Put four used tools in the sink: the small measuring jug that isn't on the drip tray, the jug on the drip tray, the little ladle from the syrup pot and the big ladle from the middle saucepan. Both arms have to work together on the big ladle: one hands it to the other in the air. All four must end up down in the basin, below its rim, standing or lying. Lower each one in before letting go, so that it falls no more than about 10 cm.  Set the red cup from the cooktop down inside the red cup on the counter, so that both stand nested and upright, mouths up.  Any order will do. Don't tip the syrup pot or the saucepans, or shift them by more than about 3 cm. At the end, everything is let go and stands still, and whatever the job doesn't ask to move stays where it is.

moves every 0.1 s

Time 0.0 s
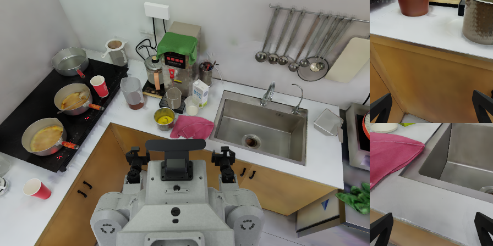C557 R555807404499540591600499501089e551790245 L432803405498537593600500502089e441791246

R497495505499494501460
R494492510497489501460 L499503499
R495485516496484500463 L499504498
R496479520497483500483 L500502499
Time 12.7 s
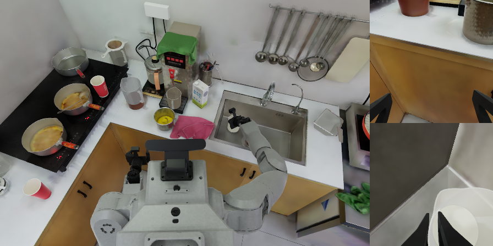C557 R582846483467574559588501547010e605761352 L431803405498537593600500502090e441791246

R498497502
R498498502
R499498502
R499498502
R498498502
R499499501
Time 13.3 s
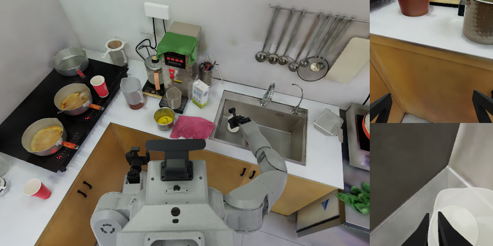C557 R582846483467573560588501547010e605761352 L431803405498537593600500502090e441791246

hold
hold
hold
R500500500500500500529 L492493501500500500460
R500500500500500500529 L484486503501501500460
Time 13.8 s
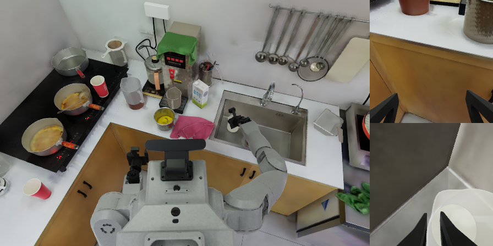C557 R581846483467573560588501547014e605761352 L431804405498537593600500502075e441791246

R503485493500500500523 L475478504501502500466
R507470486500500500505 L473473505501502501487
R510463481 L477474506
R519468479500503499500 L483478506502502500500
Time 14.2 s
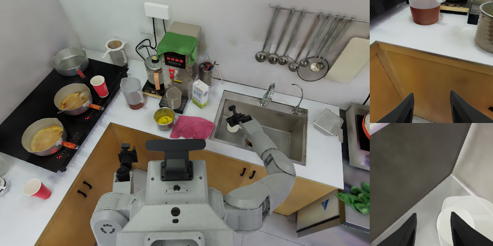C557 R581833480466571561588501548037e614758346 L419794406499536593600500501040e434792249

R515472478 L486482505
R506476474500502500500 L484482504
R502475473501502500500 L481480504501501501500
R500477474500502500500 L483481504e481500507
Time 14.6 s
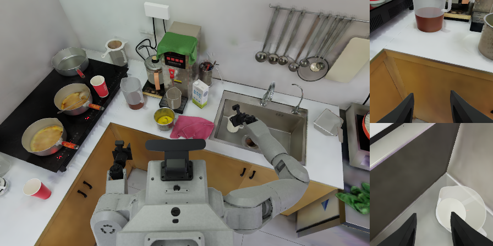C557 R582821472468570564589500545037e624754336 L413788407501536593600500499040e429793252

R502478474500502500500e519494473 L483481504501502500500
R503475475501503500500e518494473 L483481504
R503480474500503500500 L482481504501501501500
R496482472499501501500 L484481505502502501500
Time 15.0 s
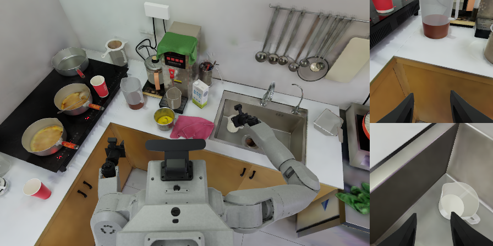C557 R582810464470568567591500541037e631751327 L405781409502535594600500498040e422793254

R493477475499502501500 L484481505
R493476478 L484482504
R489475483500501500500 L482482504501501500500
R484475485 L483481505
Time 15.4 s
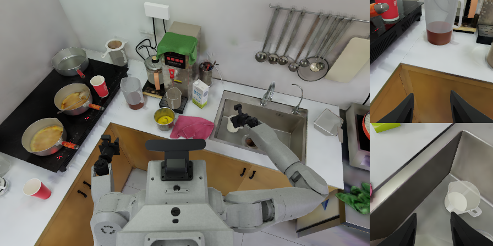C557 R578799458471567568592501539037e635747322 L399775410504534594600499496040e417793258

R483481486 L484485504500502500500e476496507
R479483489 L482484505e473495508
R476482492 L479484505
R482488495 L483489504500501501500
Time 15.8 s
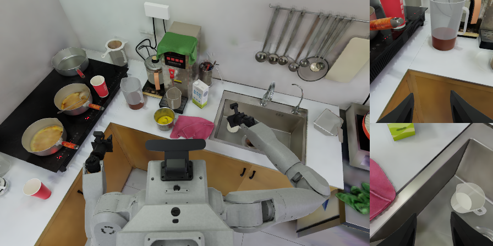C557 R570792454471568568592500539037e636746322 L391768411505533594600500495040e408791261

R477487497500498500500 L484488505
R472485498 L481487506500503500500
R467484500499498500500 L473484507e467489509
R461483501499496501500 L469483508e463486509
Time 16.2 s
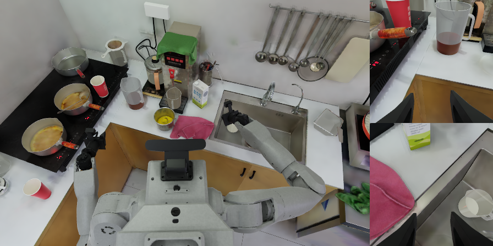C557 R562787454471568567591500540037e634748324 L384764412507533594600499492040e401790264

R463484504499497501500e490503521 L472487508499502501500
R464485504e490500523 L472489507498502501500
R465483505499497500500 L471490508498502501500
R465480507500497500500 L471488508
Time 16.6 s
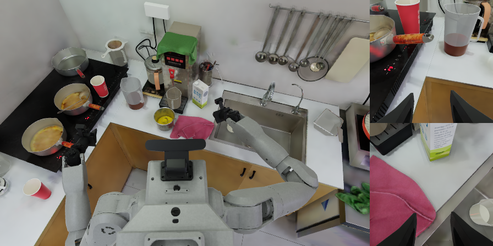C557 R547781455469569565590500543037e629750333 L372759415509535593599500490040e388784267

R464482506500497500500 L470489509498502501500e465480507
R461485504499497500500e487497526 L471491509e463477505
R462487503498497500500e489492527 L469492509497502501500
R463482506499497500500 L467494508497502501500
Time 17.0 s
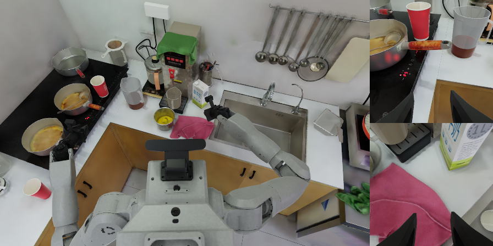C557 R532777456467571562588501547037e623750342 L360755418511537592599500488040e376777270

R466475510501497500500 L469497508497502501500
R464481507e484493527 L469498508497501501500e472476505
R464488503498497500500e486490527 L470496509498502501500e470473505
R464486505499497500500 L469496509498502502500
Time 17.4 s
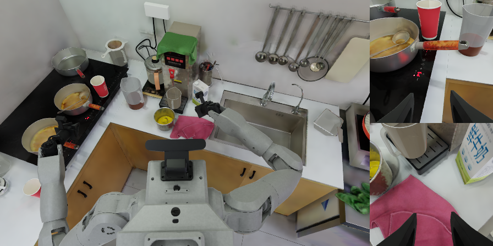C557 R519771458464571560587501550037e617749352 L348754422514540591599500485040e366769273

R466477509501498500500 L467500508496501502500
R464482506499497500500e482489528 L469501509496501501500
R463487503498497500500e483484528 L469500510497502501500
R465484506499497499500 L469497510498502501500e476472509
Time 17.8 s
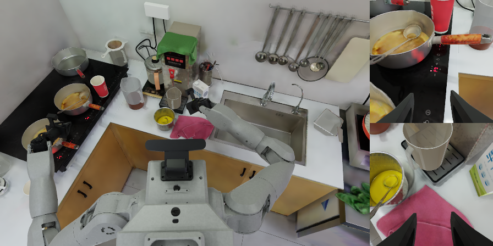C557 R506766459463573558585501553037e609746362 L336756424515545588599500483040e359761276

R465477511 L468496510498501501500e477471509
R463482508500497500500 L469497509497501501500
R462492507499495500500e481480526 L469500508496502501500
R465497508498494500500e485474525 L471501508496502501500
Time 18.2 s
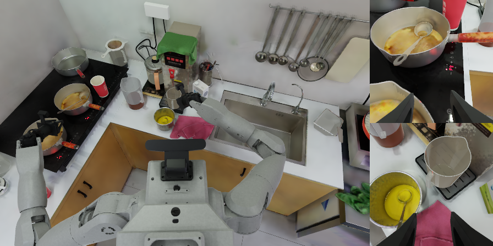C557 R491762462460573556582501557037e600743371 L324757427517549585598499481040e351752280

R478493509500497500500e493473520 L481498507
R489490518503498501500 L484494507
R490499516502496501500 L486495506500501500500
R494511514500496500500e497482510 L484499505498501500500
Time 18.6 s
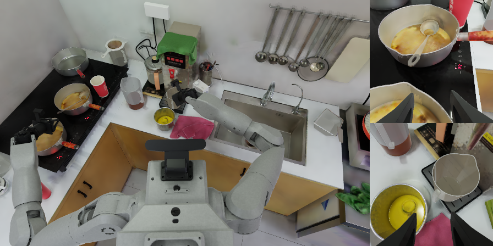C557 R486758467457571556580501560037e598736376 L319756429518550585598499480040e348747283

R492514509499497500500e499478510 L485497504
R496503510501498500500 L490495504
R499492513502499501500 L493496504
R499499509501498500500e500483506 L494499503499501500500
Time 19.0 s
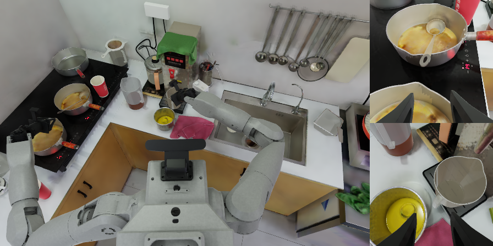C557 R483762471454571554577501564037e597730379 L313756430517552584598500480040e346744286

R498507505e501482506 L494499502
R499506505500498500500 L493496503
R498497509 L494496503
R500500506 L496497502
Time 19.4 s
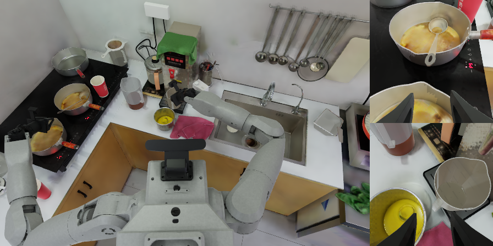C557 R483764473453570553576501566037e597725381 L311756431517552583598500480040e345742287

R499502501e500490503 L498498501
Re501490503
hold
R501494502 L501498501
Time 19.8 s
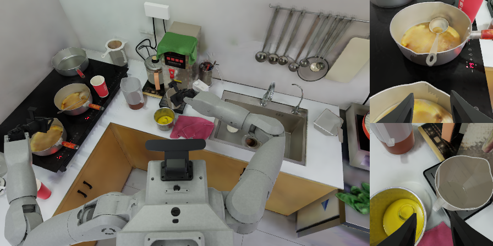C557 R482765473453571553575501566037e597723381 L311756431518552583598500480040e345742287

R501498501 L501498501
R501503500 L500498501
R501503499
hold
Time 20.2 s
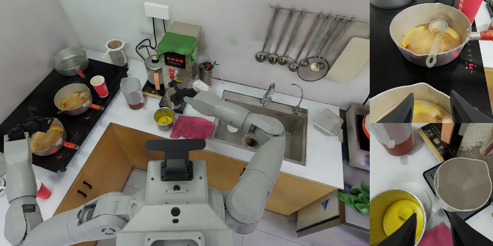C557 R482765473453570553575501566037e596723382 L311756431518552583598500479040e345742288

hold
hold
R495506507 L502506509
R490513515 L504512517499499500500
R484519521 L506514524499498501500
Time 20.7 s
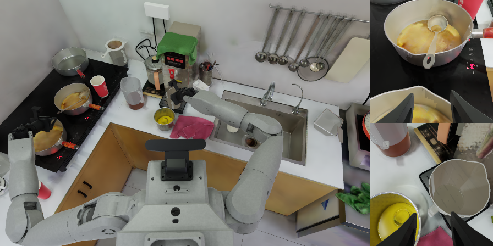C557 R481768477454571553576501565037e593724383 L313761435518554582598499479040e345742291

R479519520500501500500 L505510528501497500500
R482518517 L503507529502497500500
R485516512e481499508 L503506526502497500500
R490511507e488496506 L502503518
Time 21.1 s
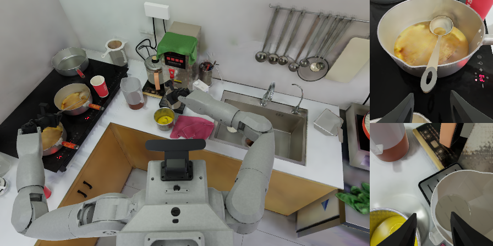C557 R475776483454571553576501564037e585726386 L315766445515553583598499482040e346744299

R493508508 L502504514
R492503510 L500505513
R491506509 L500505512
R492505504 L501502508
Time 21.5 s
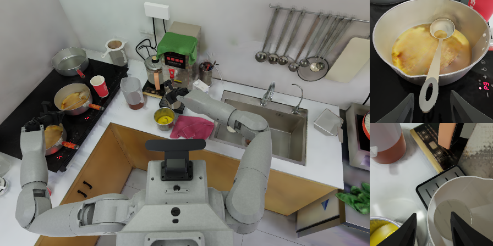C557 R473778486454571554577501564037e581725388 L315768450515553584599499483040e348745303

R494506503 L501502506
R496506504 L501504506
R496507504 L501505507
R495507503 L501505507
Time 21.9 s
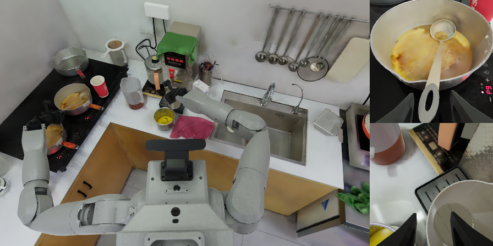C557 R472780488454571554577501564037e579726388 L316769452515553584599499483040e348746306

R494506503 L501504507
R495505503 L501503506
R497503502501500500463 L501502503500500500460
R498502500500500500463 L500501501500500500460
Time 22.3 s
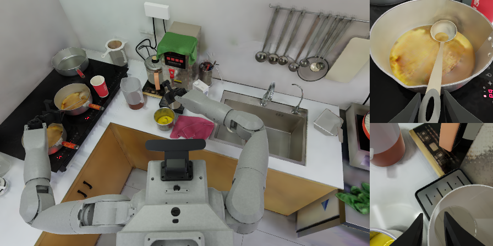C557 R471781489454570554577501564016e577726389 L316769454515553584599499483020e349746307

R499501499500500500478 L500501500500500500475
R499501499500499500492 L499501500500499500487
R499501499500499500492 L500501500500500500487
R499502499500500500492 L501503500500500500487
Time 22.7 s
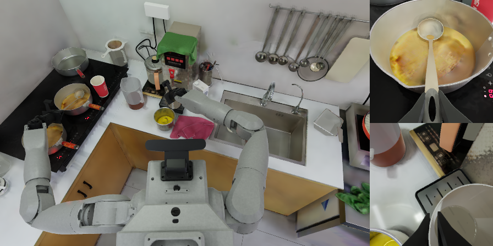C557 R471781489454570554577501564009e577727389 L316770454515553584599499483014e349746307

hold
hold
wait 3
R506497495 L500485496502500500490
R513492491 L499471491505500499490
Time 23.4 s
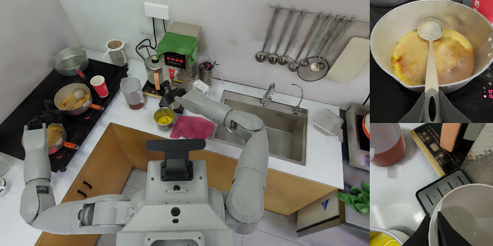C557 R470781487454570554576501565009e578727388 L315767453514551585599499484014e349746306

R513492492 L498473492505500499490
R520490495 L499472492504500500490
R522488494 L500471490505501500490
R521487491 L502463489506501499490
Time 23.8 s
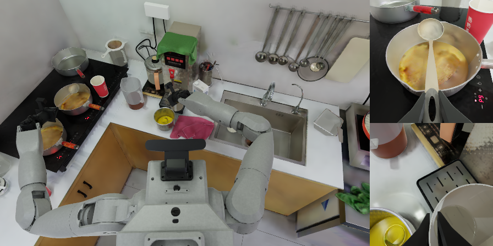C557 R476780483454571553576501565009e585726386 L314755449514544589599499484014e348745301

R524489491 L505466488506501499490
R526491490 L514468486505503499490
R524492492 L515477488504503499490
R527495491500502500493 L524489488502504499490
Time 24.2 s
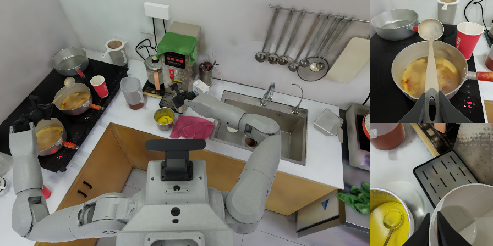C557 R484778478454571554576501565009e594725382 L317741444516537591598501482014e347745296

R529496488 L531495487502505499490
R532498484500502500493 L538500486501506499490
R536499485 L538503486501506499490
R536499486 L537503487501506499490
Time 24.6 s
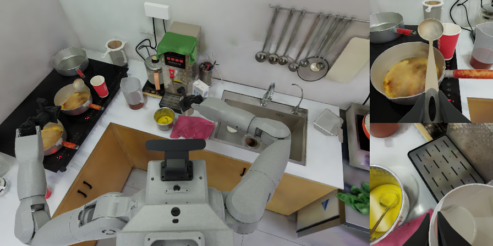C557 R494779472455571554577501564008e603725377 L329741440522536591597500476014e349749290

R535498487501502500493 L537502488501506499490
R535497489e528501478 L537502488500506499490
R535497489e527501477 L537500487500506499490
R537499490501502500493 L537500487501506500490
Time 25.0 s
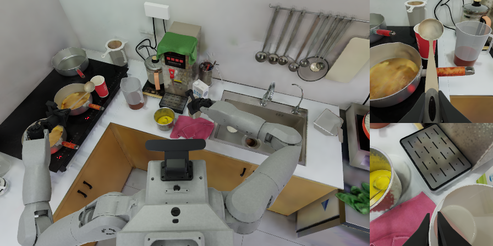C557 R507779466455571555578501562008e615725368 L345742435530535589595500468014e352754285

R538500491 L537501487501506500490e509512489
R538498493501502500493 L538502488501506499490
R538496495 L537501488501505499490
R538496495501502500493 L537500489501505499490
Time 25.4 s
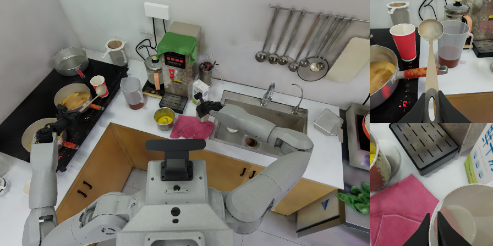C557 R521781462456571555579501561008e624723360 L359743431537534586592500461014e355758281

R538496496 L537500489501505499490
R538496497501502500493 L536501490501505499490
R539495498 L538502490500505499490
R539495499501502500493e517498477 L538503491500505500490
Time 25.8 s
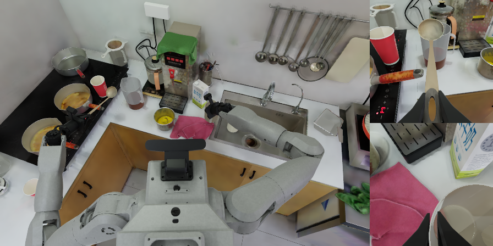C557 R534780460457571555580502560008e631721353 L373743427542534584590500455014e358761279

R539496499e516499477 L538502491501505500490
R539499497501503500493 L538502492501505499490
R539501495 L537503492501505499490
R539497497 L537502493501504500490e501500496
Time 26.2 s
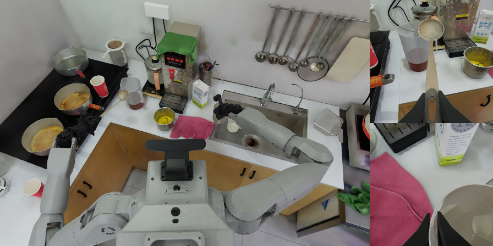C557 R548781458457571556581502559008e637720345 L388746424547533582587500450014e360763277

R538496499 L537502494501504500490e500499497
R539495500501502499493 L538503494501505500490
R539495500501503499493 L538501494501505500490
R540494500502503499493 L537501495501504500490
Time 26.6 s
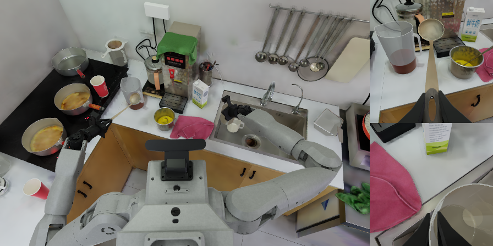C557 R560782457458571556582502558008e641718338 L402749422552534579584500445014e361764276

R539494499e510498479 L537501496501503499490
R539496499e509499480 L536501498501503499490
R540502498 L537501498501503500490e502503508
R540508496499502500493 L536501499501503500490e500502509
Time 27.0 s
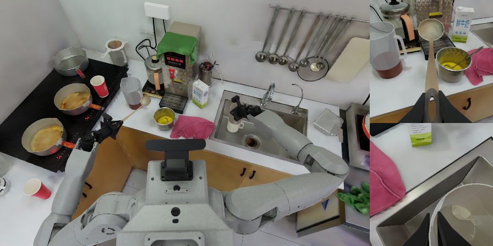C557 R574782456459571557582501557008e644717331 L417752421554534577582499443014e363766278

R539504499 L537501498501504500490
R538505502 L537500499501504500490
R537508504501502499493 L536499500501503500490
R534512505 L535499500502503500490
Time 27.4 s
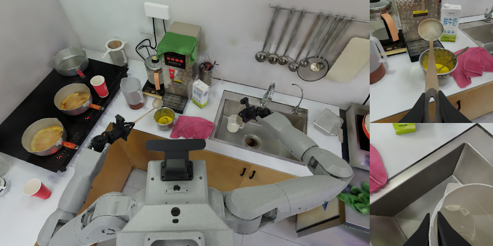C557 R587786456459571558583502556008e646716328 L432755421558535574579499439014e364769283

R531515504 L536500500502503500490
R528520505 L536501499
R526521507 L537500499501503499490
R523523508 L537499500501503499490e505505517
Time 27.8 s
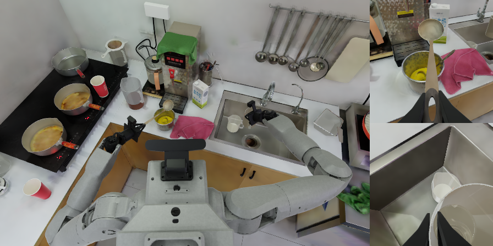C557 R599795458461571558584501555008e645718328 L446758420560535572577499436014e368773287

R516524509500501499493 L535500501501503499490e504504518
R514525510e492517508 L534499500502503500490
R513525510e491518509 L534499500502503500490
R514530509 L536500500
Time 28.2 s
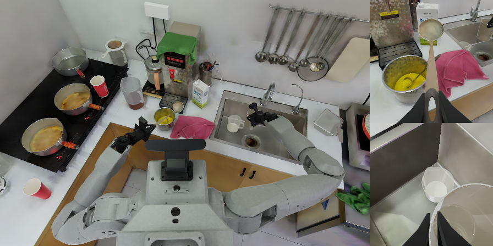C557 R604805461461571559584501555008e643723331 L460761420562535570575500434014e372776294

R517534507 L537500500501503499490
R515530508 L537501500501503499490e513508519
R514526511 L535500501501503499490e511506520
R514524512 L533500502501502500490
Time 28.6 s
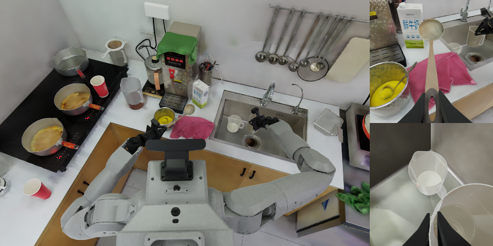C557 R610818462462572558584501554008e639728335 L474763418565535567572500430014e377779299

R514525511500500499493 L534500503501502499490
R513526510 L535502502501502499490
R513527511 L536503500501503499490
R513527511 L536503501501503499490e516506519
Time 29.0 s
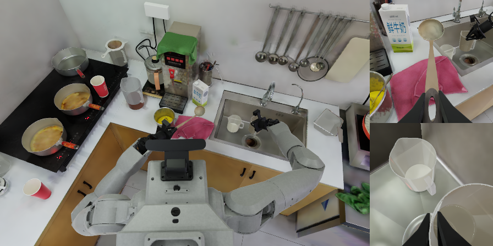C557 R617830466462572558584501554008e633735341 L490766418568534565569500428014e385784305

R512526510 L534501502e514505520
R506515508e485517509 L520497503501501500490
R503510507e488514507 L516497503501501500490
R502511505 L516499503501501500490
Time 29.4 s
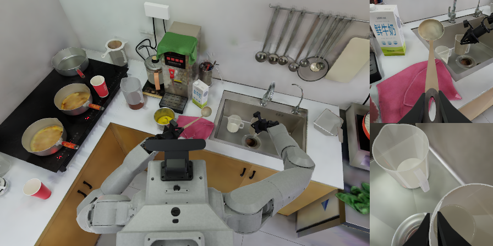C557 R620838468462573557584501555008e627742344 L498768419569535564568500427014e389786310

R505511505 L519500501
R502507505 L517500499500502499490
R500502504 L508499501e498497509
R501502505 L505498502e496495510
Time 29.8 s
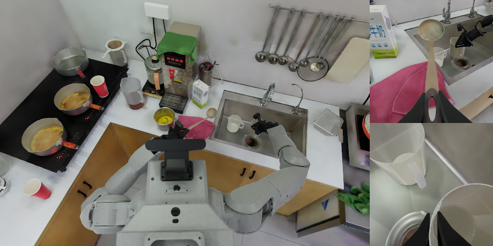C557 R621842468462573557584501555008e624744347 L505769418571535562566499425014e393787313

R502501505 L505497503
R501502505 L506499503
R499502504 L507499501500501499490
R499503504 L509498500e499497508
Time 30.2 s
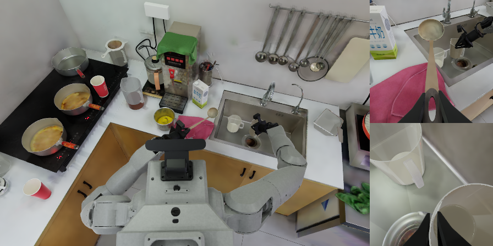C557 R621844469462573557584500554008e622746348 L506769419570535562566500425014e393786315

R500503504 L508498501e498496509
R500500504 L504497502
R500498504 L499497503
R501496504 L499497502
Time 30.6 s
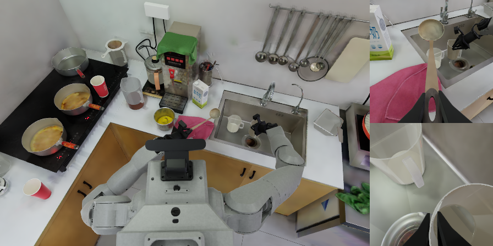C557 R621845469462573557584500554008e621747349 L509770418571535561566499424014e393786317

R501496504 L499497502
R501496504 L499497502
R500496503 L499498501
R500497502 L499498501
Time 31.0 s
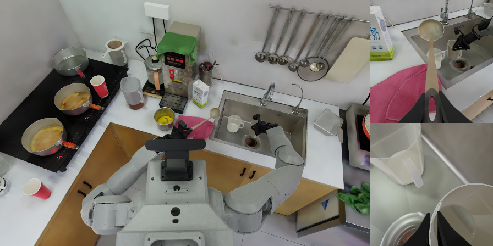C557 R621845469462573558584500554008e621747349 L509769419571534561566499425014e393786317

R501497502
R502498501
R501498501
hold
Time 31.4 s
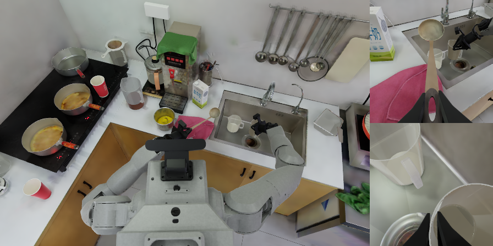C557 R621845470462572558584500554008e621747349 L509769419571534562566499425014e393786317

hold
hold
R500500500499500500531
R500500500499500500531
R500499501500500500524
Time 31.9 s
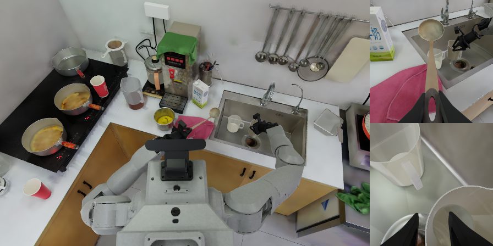C557 R621844470462572558584500555035e621747349 L509769419571534562566499425014e393786317

R500501500500500500505
hold
hold
hold
